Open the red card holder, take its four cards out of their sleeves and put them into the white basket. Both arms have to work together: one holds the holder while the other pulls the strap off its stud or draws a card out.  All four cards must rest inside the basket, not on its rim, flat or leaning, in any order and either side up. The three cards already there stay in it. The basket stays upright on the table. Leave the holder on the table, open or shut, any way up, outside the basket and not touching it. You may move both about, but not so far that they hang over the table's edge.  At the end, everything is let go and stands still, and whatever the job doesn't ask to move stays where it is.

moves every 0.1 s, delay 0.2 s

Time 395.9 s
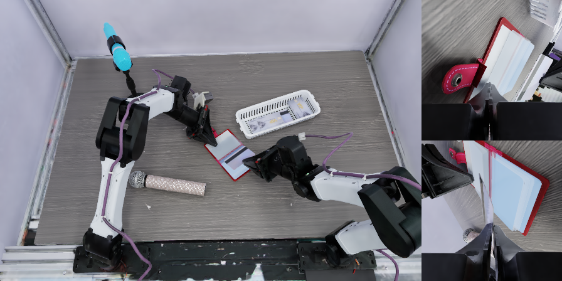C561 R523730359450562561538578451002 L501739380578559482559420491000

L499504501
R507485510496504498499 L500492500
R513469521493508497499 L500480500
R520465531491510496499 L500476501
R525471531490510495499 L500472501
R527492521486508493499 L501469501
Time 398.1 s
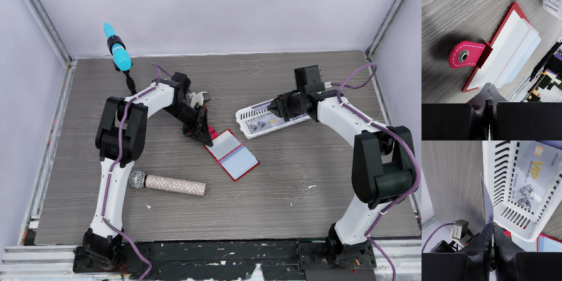C561 R543717399477580556529560426001 L497737378570568479568427495000

R507509498494503498499 L513439508507500487500
R506508496494502498499 L513441507507500487500
R505508494495502498499 L513442507507500487500
R505508493495502498499 L513443507507500487500
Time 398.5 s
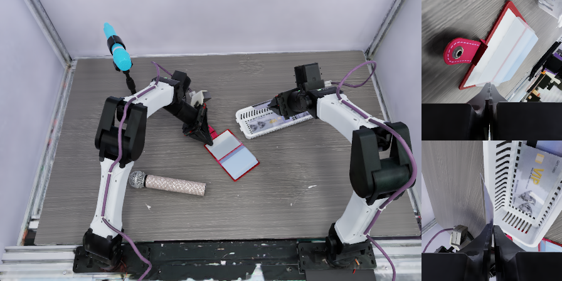C561 R544718401478581555529559425001 L497736378571568479568427495000

R504508492495502498499 L512444507507500487500
R504508492495502498499 L512444507507500487500
R504508492495502498499 L512446507507500488500
R504507493496501499499 L512455504505500489500
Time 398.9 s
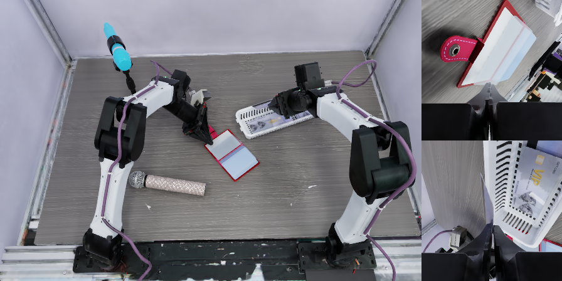C561 R544718401478581555529559424001 L497734379571568480568427494000

R502505495497501499499 L509470500501500491500
R501504496 L506486496497500493500
R501503498 L503498496496500496500
R500502499 L502503497497500498500
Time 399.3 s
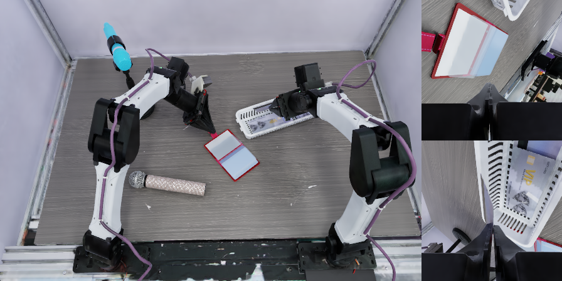C561 R545720399480583552529556423001 L500721381576563485562423488000

L501506498
L500507498
L499507499
L498508498
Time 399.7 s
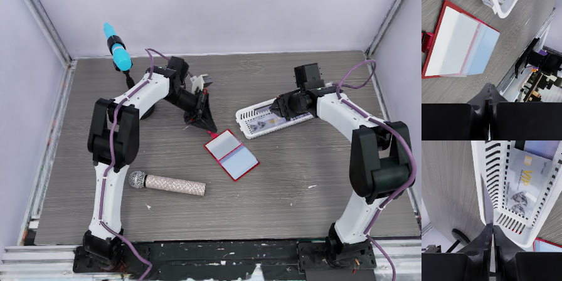C561 R545720399480583552529556422001 L501720381578560484559420490000

L498508498
L499507498
L499506499
L499504500
L499504501
